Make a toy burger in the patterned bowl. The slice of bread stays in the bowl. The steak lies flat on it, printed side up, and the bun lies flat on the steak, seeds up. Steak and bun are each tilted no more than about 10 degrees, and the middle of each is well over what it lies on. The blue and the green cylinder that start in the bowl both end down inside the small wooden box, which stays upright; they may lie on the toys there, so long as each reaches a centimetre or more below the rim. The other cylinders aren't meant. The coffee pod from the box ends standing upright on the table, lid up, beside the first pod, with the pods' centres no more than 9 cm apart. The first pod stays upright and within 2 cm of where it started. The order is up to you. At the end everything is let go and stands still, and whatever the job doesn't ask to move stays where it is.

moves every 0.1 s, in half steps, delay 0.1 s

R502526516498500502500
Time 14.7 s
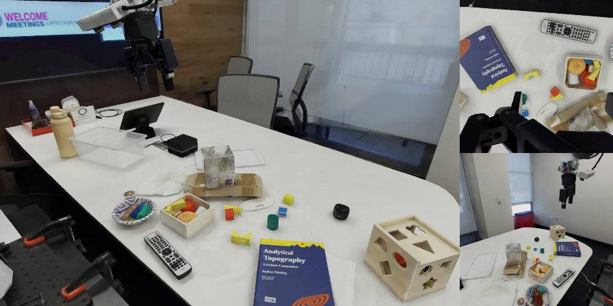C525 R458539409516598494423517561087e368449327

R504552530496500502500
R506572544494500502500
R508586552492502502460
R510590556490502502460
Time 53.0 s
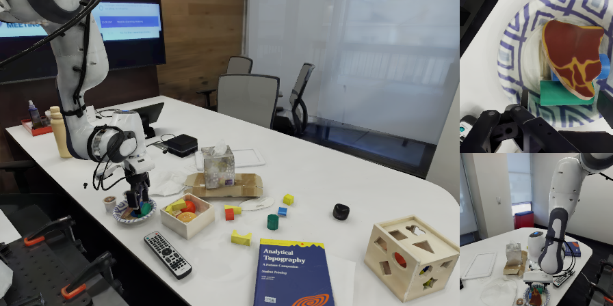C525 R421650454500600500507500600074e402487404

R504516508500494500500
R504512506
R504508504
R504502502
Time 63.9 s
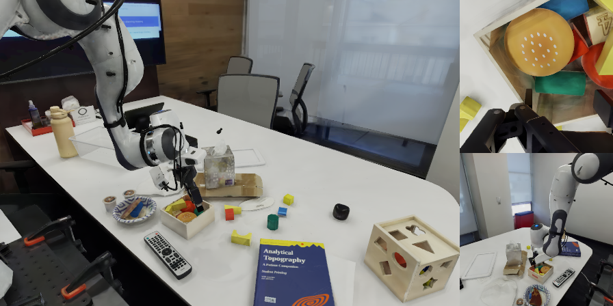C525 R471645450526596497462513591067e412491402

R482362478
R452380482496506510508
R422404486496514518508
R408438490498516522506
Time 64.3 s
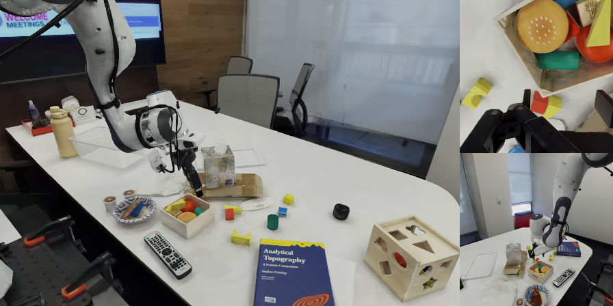C525 R470630451526597498464512592073e410481396

R394464494498520526500
R390482496498522528500
R394490496498522528500
R392492500500524528500
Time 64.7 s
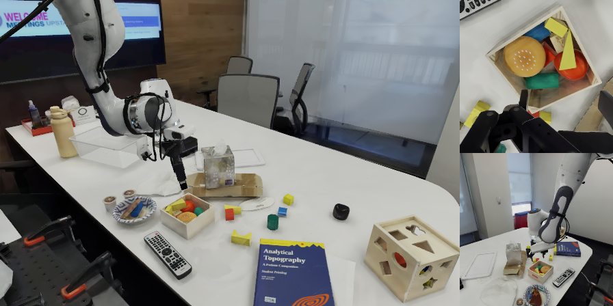C525 R457626453515599497472508596076e408475391

R392494500500524528500
R396494500500524528500
R394496500500526528500
R392498502500528528500
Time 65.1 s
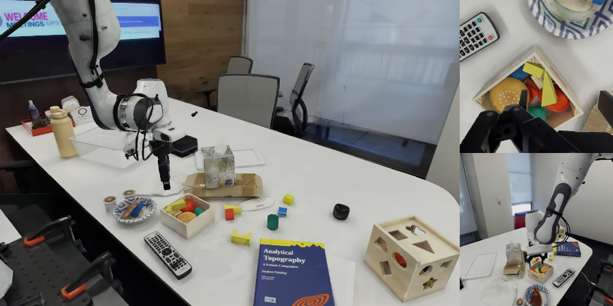C525 R444627455503600498481503598076e409474390

R396500500500528528500
R398512500498528528500
R408522498498526528500
R418530498498524526500
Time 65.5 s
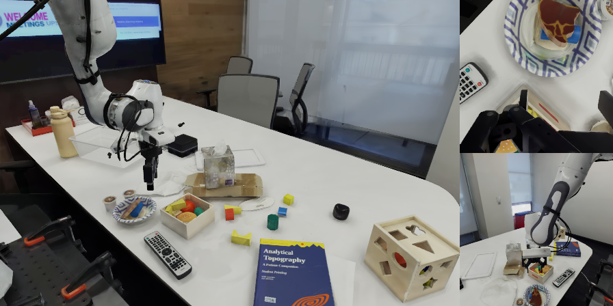C525 R430629458491600500493500600076e409474390

R434528498498520522500
R452532498498514516500
R466534500498510510500
R476532504500508508500
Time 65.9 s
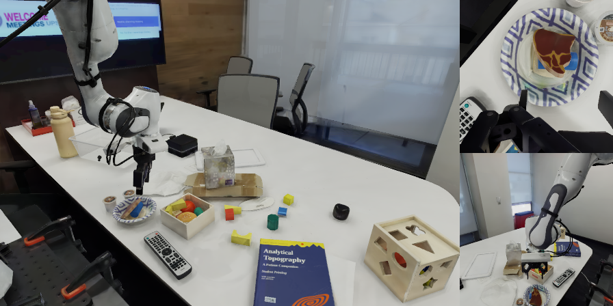C525 R422633457482598500500500600076e412477391

R480530506500508506500
R482528508502506506500
R482524508502506504500
R482524510502506504500e498518516
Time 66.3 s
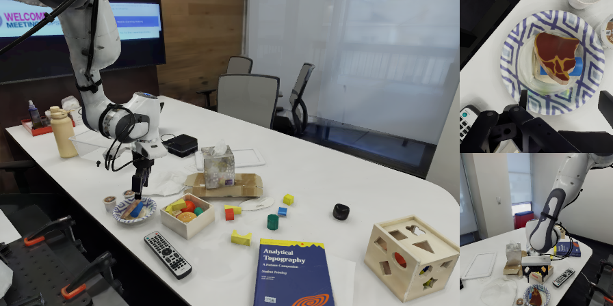C525 R421637456481598500501500600076e413479392

R482522508500506504500
R482520508500504504500
R486514508
R488510508
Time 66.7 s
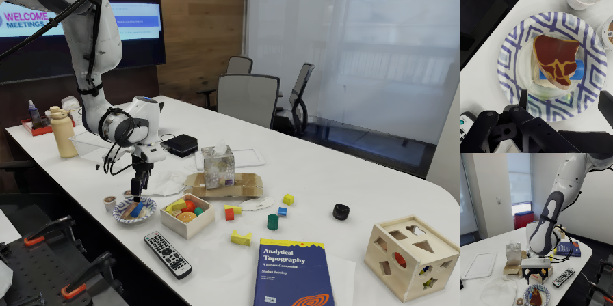C525 R420639457480598500503500600076e414481394

R490506506
R490504506
R490504506
R490504504
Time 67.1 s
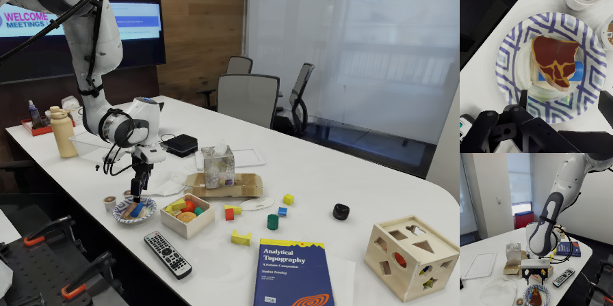C525 R419640457480598501504500600076e414482394

R494502502
hold
R504502498
R504500498
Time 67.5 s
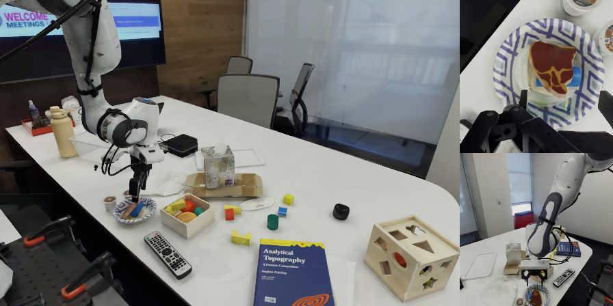C525 R418641458479598501504500600076e413482395

hold
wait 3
R494516500
R488532500
R490532500
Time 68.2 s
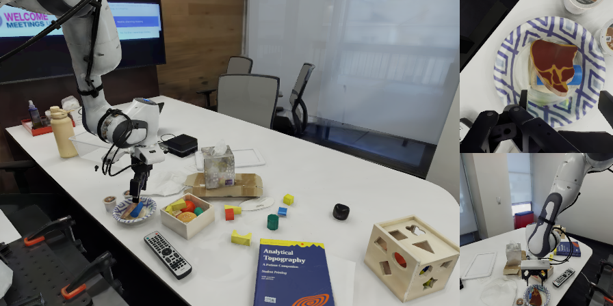C525 R418641458479598501503500600076e413483395

R490538502
R492538502
R494536504
R494532504
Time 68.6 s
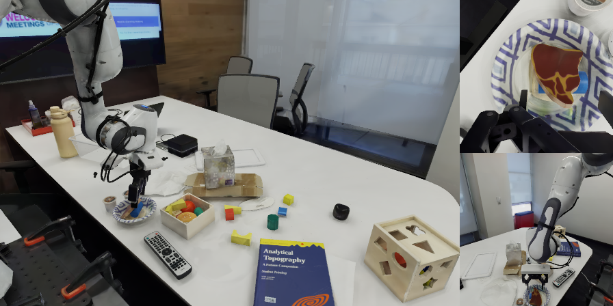C525 R416646457479598501503500600076e413486398

R496522504
R498518504
R498516504
R498518502
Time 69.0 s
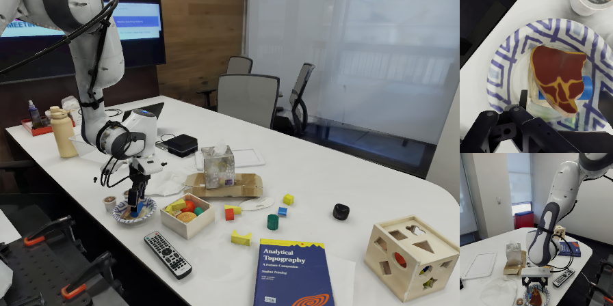C525 R415650457479598501503500600076e414489399

R496520502
R496518502
R498514502
R500508502
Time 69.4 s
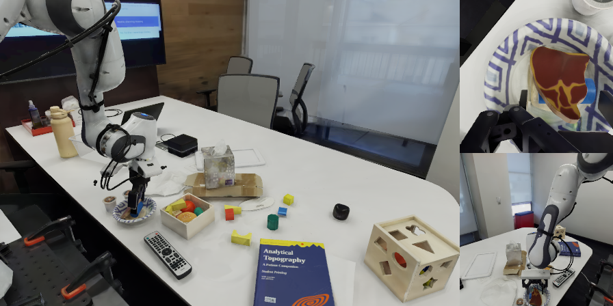C525 R415652457479598501503500600076e414491400

hold
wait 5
R500502500
R500504500
R500504500500500500460
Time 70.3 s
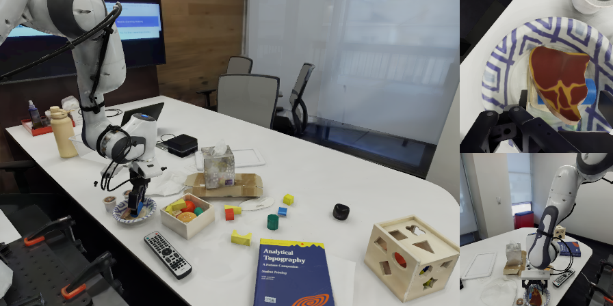C525 R415653458479598501503500600076e414492401

R500504500500500500460
R500502500500500500460
R500500500500500500460
R500500500500500500460
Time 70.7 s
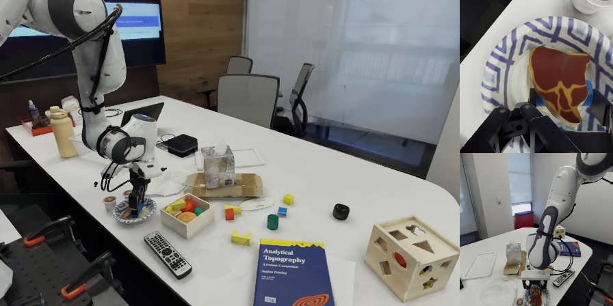C525 R415654458479598501503500600059e415492401

R500500500500500500460
R500500500500500500460
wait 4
R508498494
R518496488
R528490480
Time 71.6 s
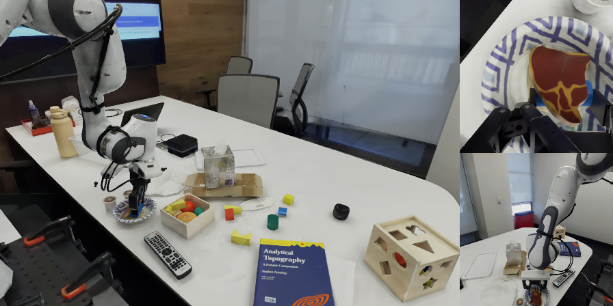C525 R415654458479598501503500600059e415492401

R538486472
R542480468
R542472468
R536462468
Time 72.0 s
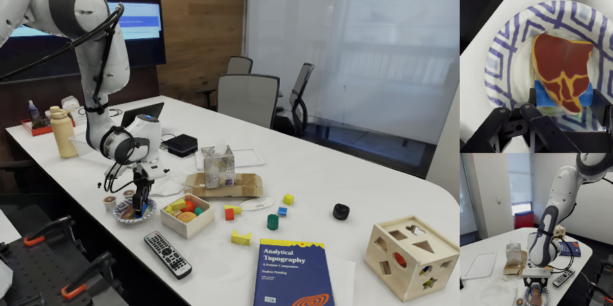C525 R419653457479598501505500600059e416492400

R528452470
R522436472498494502490
R518426472498494502490
R512410470496494502490
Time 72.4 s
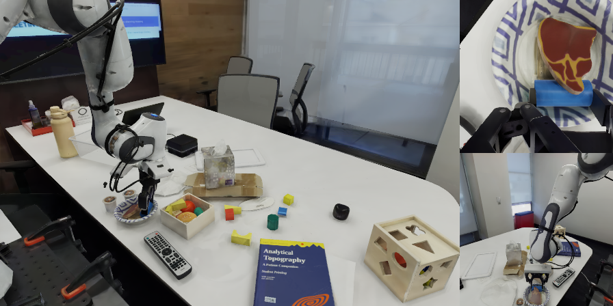C525 R425650455480598503506498600059e418489397

R508400470496494502490
R508380472498488500490
R508366472498484498490
R530384472502470494490
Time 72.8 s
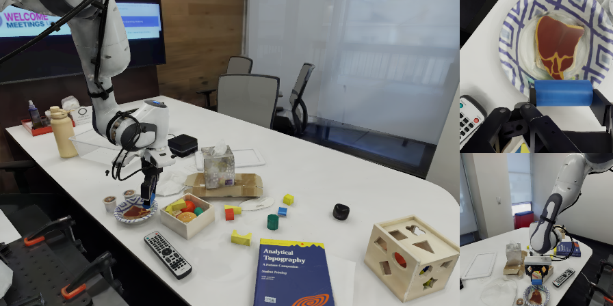C525 R428640455481598503504498600059e416482392

R552410472504458488490
R572442472504450486490
R582466472504448484490
R586480476506446482490
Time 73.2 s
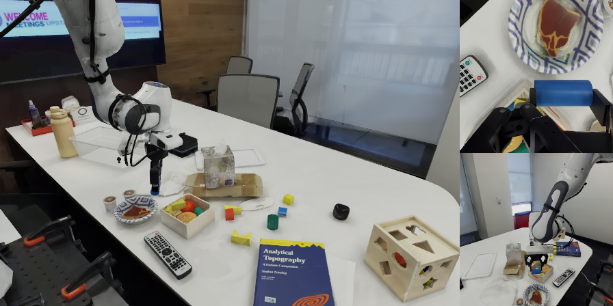C525 R437628455488599504486494599059e414474386

R590484486508446482490
R594486496510446480490
R594492500510444480490
R596500504510444480490
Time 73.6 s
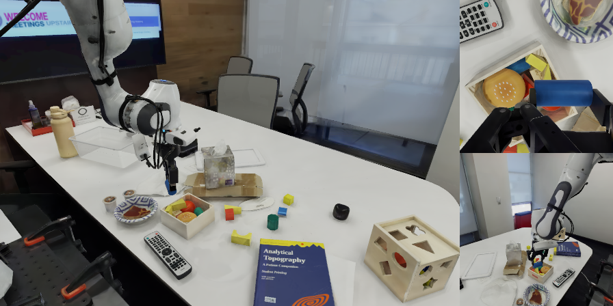C525 R450626454496600506460493591059e417474384

R596508504510444480490
R590518506510448482490
R580524506508452484490
R566524506508460486490
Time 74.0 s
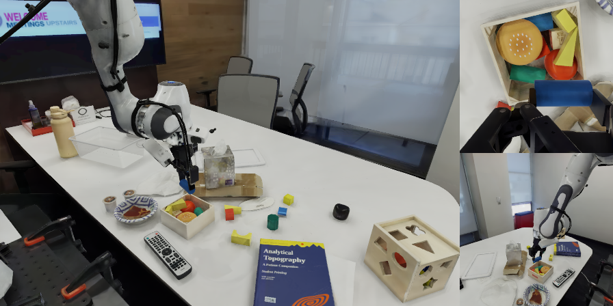C525 R464627454504599511437494578059e422477383

R544530506506470490490
R528532506504480494490
R516532504502486496490
R512526504502488496490
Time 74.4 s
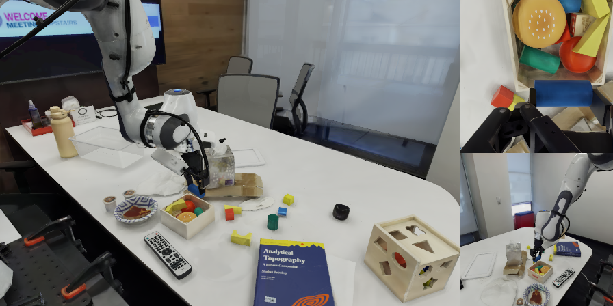C525 R470631454507599514428495569059e426481383

R510522504500490496490
R512518502500492496490
R512518502500492496490
R510518502500492496490
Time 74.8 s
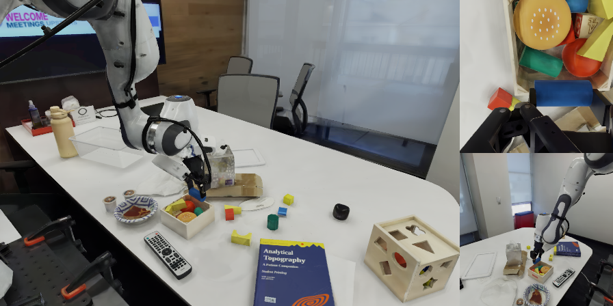C525 R470635454507599515426495567059e428484385

R510514502500492496490
R508508502500492496490
R508502502500494498490
R506498502500494498490
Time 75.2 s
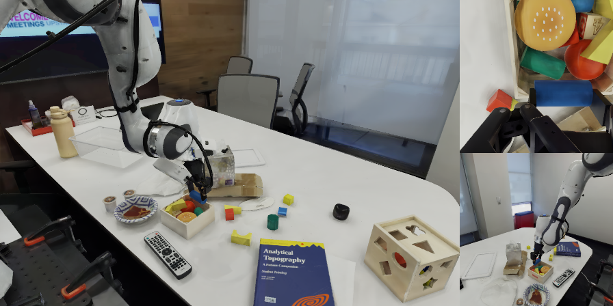C525 R471638454508599515425496566059e429486385

R506496502
R506496500
R504498500
R504498498
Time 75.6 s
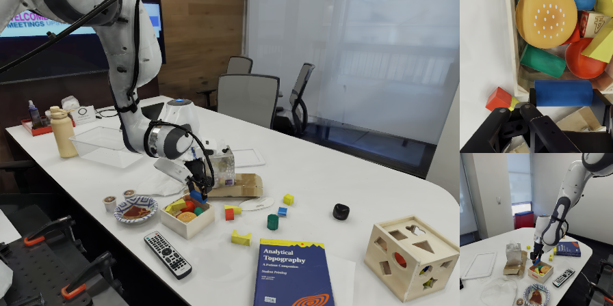C525 R471638455508599515424496565059e429487386

hold
hold
hold
hold
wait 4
